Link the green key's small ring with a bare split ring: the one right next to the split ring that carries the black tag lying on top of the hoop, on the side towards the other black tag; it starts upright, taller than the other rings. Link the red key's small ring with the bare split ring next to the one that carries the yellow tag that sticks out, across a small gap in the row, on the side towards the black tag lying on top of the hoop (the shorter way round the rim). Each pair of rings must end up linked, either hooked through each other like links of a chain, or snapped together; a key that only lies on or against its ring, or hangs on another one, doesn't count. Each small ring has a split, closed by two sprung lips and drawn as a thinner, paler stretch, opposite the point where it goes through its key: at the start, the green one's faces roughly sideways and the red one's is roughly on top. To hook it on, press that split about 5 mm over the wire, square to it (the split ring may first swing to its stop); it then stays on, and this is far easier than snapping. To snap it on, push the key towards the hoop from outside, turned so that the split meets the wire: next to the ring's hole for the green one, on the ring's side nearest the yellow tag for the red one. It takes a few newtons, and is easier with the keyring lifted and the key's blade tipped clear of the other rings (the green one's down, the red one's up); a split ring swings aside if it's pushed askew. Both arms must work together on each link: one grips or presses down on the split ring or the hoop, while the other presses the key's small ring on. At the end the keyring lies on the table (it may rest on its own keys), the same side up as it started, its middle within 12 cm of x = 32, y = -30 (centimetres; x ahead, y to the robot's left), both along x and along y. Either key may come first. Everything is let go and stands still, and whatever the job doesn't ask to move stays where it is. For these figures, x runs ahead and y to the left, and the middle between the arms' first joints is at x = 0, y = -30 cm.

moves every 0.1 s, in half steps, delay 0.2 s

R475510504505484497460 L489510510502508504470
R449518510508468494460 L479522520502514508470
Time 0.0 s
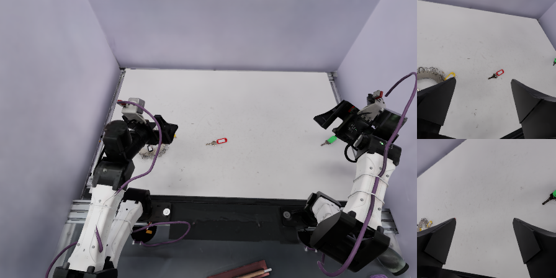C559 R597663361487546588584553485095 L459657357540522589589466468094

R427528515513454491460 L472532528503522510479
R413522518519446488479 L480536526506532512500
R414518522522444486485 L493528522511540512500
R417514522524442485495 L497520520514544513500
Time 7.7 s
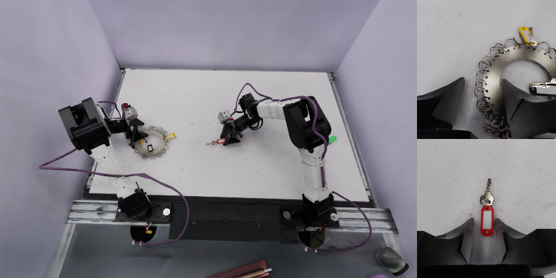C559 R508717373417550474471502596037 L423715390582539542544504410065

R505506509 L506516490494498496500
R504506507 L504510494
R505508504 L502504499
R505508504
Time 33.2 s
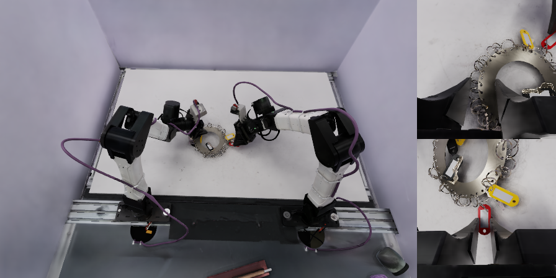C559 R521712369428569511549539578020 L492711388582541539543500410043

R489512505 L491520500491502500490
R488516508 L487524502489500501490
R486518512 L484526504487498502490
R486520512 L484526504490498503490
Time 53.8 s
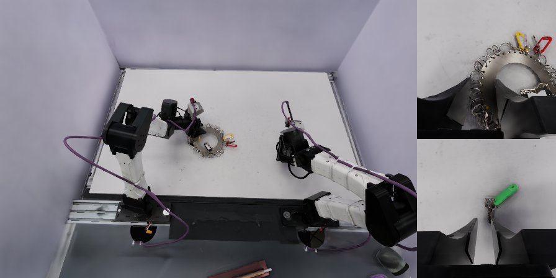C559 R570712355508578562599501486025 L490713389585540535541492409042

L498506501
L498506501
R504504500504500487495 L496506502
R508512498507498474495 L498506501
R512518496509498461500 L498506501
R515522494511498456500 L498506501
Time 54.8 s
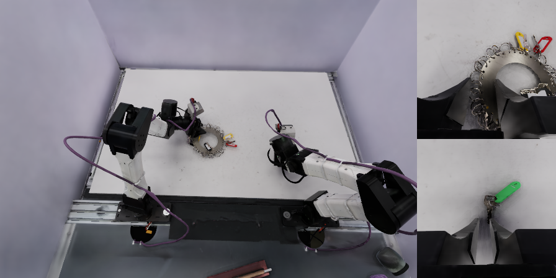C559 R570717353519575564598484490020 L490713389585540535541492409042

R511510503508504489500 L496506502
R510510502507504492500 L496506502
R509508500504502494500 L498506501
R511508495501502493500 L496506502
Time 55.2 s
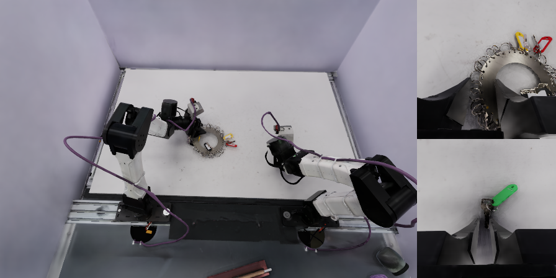C559 R571718355523571566597479488020 L490713389585540534541492409042

R511508490498502492500 L498506501
R511508487498502492500 L498506501
R511508487496502493500 L496506502
R511510487496502493500 L496506502
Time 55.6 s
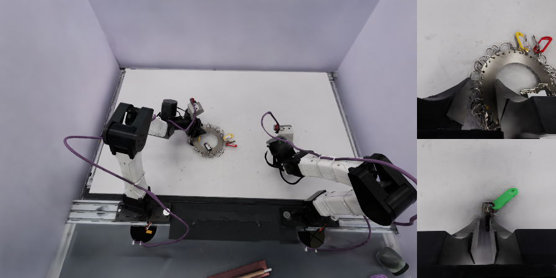C559 R571718356523570568597480487020 L490713389585540535541492409042

R511508487496502493500 L498506501
R511508487496502493500 L496506502
R511508487495502496500 L496506502
R511510487495502496500 L498506501
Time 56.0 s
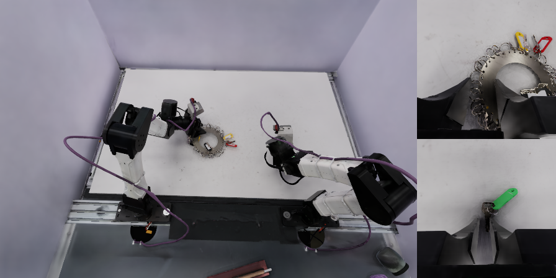C559 R571718356524569569597479487020 L490713389585540534541492409042

R510508488495502496500 L498506501
R510508488494500496500 L496506502
R508508489494500496500 L498506501
R508508489494500496500 L498506501
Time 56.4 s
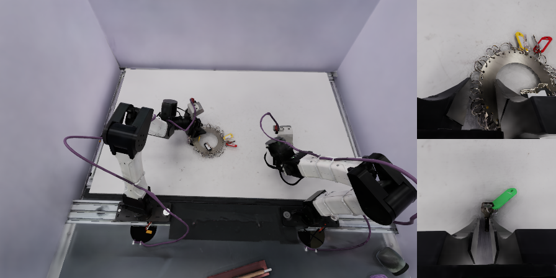C559 R571718356525568569597478487020 L490713389585540534541492409042

R508508489495500498495 L496506502
R511508490495500498495 L496506502
R511508490495500498491 L496506502
R511506490495500498492 L498506501
R511506490495500498493 L498506501
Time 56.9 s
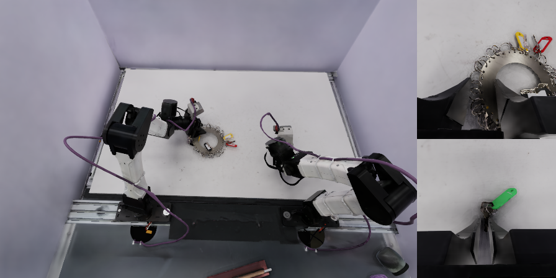C559 R571718356525568569597479487015 L490713389585540534541492409042

R509506491495500498495 L496506502
R507506492495498498495 L498506501
R507506492495498498495 L498506501
R505506493495498498505 L496506502
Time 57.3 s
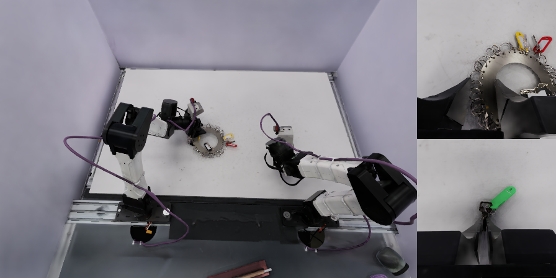C559 R572718355525568569597478486009 L490713389585540534541492409042

R505506493 L498506501
R504506494 L498506501
R504506494 L496506502
R504506494 L496506502
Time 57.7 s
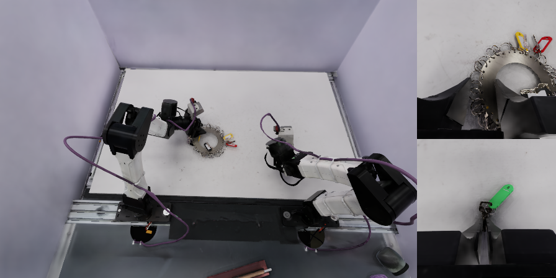C559 R572718355526568569596477486009 L490713389585540534541492409042

R504506494496498500490 L498506501
R504506494 L498506501
R504506494 L496506502
R503506492 L496506502
R501506493 L498506501
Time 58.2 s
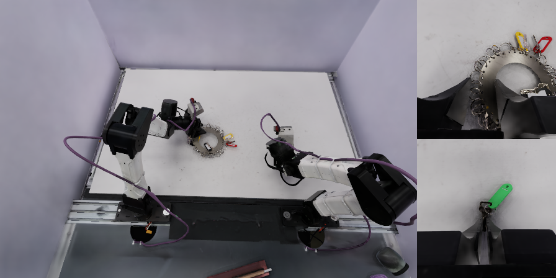C559 R572718355526568569596477486009 L490713389585540534541492409042

R501506493 L496506502
R501506493 L496506502
R501506493 L498506501
R501506493 L498506501
R501506493 L496506502
R501506493 L498506501
R501506493 L496506502
R501506493 L498506501
R497492495499498503492 L498506501
R494476496505498504492 L496506502
R484460495508494507492 L496506502
R469444500513490511492 L496506502
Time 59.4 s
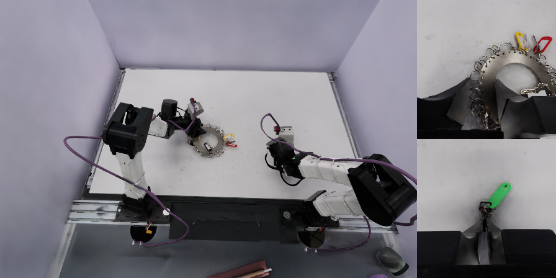C559 R573718355526568569596477486009 L490713389585540534541492409042

R440432506519484515492 L498506501
R419426508523476519492 L498506501
R400426506525472523492 L496506502
R392422508527472527492 L496506502
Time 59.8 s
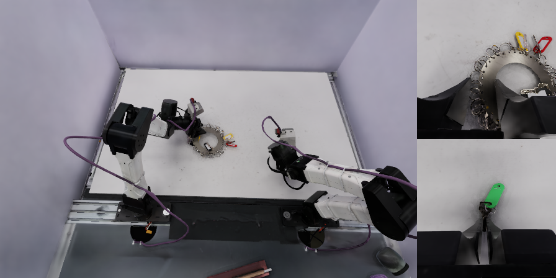C559 R572715350523569569597476492009 L490713389585540534541492409042

R407428516526480525492 L496506502
R401430517525480527492 L498506501
R394430516526480529492 L497506499
R395430518526482529492 L496506502
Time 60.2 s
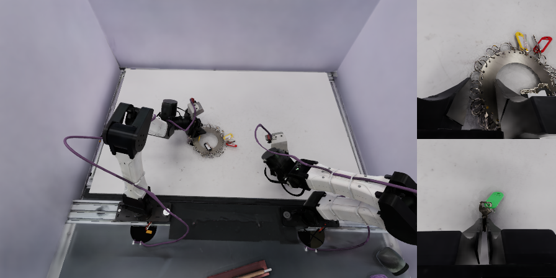C559 R562712345508568573597479508009 L490713389585540534541492409042

R383430517527478531492 L496506502
R377432518526478534492 L496506502
R376436517526478534492 L496506502
R366434515525474536492 L498506501
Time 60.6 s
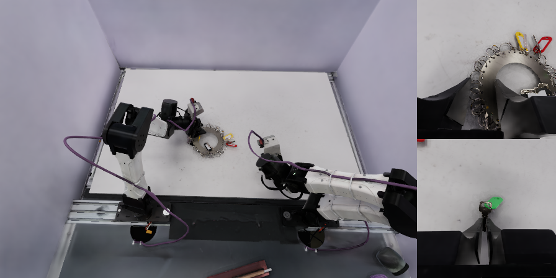C559 R553711342497566575596480521009 L490713389585540534541492409042

R361432513525474539492 L498506501
R362430512525474539492 L496506502
R356428509523472540492 L498506501
R350428505521468541492 L498506501
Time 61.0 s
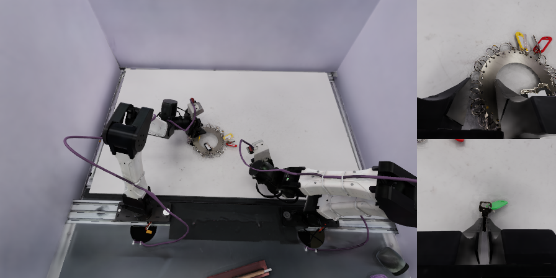C559 R542712339485564575592482534009 L490713389585540534541492409042

R370426510519476537492 L496506502
R377428509517478538492 L498506501
R369426502516474539492 L498506501
R351430494514466540492 L496506502
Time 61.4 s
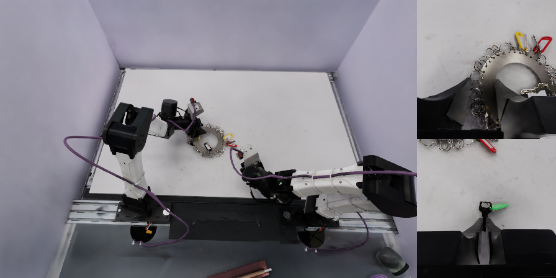C559 R532712338474561575588483545009 L490713389585540534541492409042

R364432493513470538492 L496506502
R370428497512474541492 L496506502
R364426493513470543492 L498506501
R377426496511476539492 L496506502
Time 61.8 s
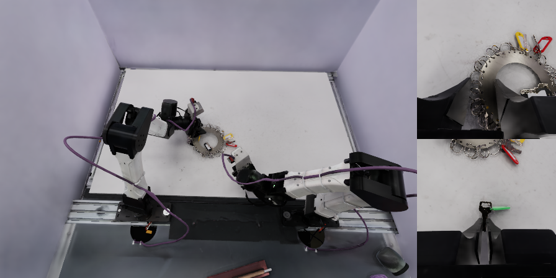C559 R523712336464559573583484554009 L490713389585540534541492409042

R361428488510470542492 L498506501
R372424492510474542492 L498506501
R364426489510470542492 L496506502
R363426487509468543492 L496506502
